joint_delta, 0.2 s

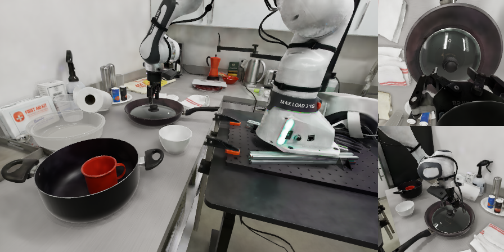R joints -31 46 2 -105 -2 154 -31, 560 -302 84, 4 0 -100, -6 100 0, 87. Camera 165 563 432, 19 -87 -46, -97 -25 7

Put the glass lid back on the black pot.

R502535497523498511501501
